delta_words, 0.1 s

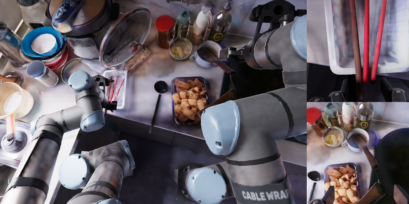R 238 480 306, 4 89 46, 100 0 -10, 88. L -264 840 265, 0 100 -1, 100 0 -5, 51. Camera 904, -4 94 34, 100 5 0

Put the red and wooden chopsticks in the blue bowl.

L right 5 up 4 away 36 cw 4 open 2
